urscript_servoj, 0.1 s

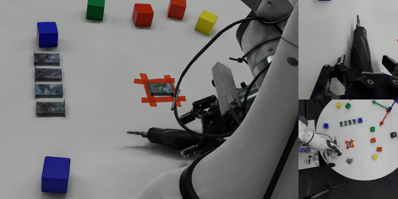R joints -22 25 -10 -137 56 125 18, 390 -107 21, 12 67 -73, 99 -17 0, 84. Camera -121 205 701, 65 -27 -71, -19 -96 20
servoj([-0.3924, 0.4338, -0.1799, -2.3897, 0.9816, 2.1758, 0.3220])
rq_move(0)

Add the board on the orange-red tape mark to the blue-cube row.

servoj([-0.3724, 0.3141, -0.1971, -2.4192, 0.8864, 2.1444, 0.3925])
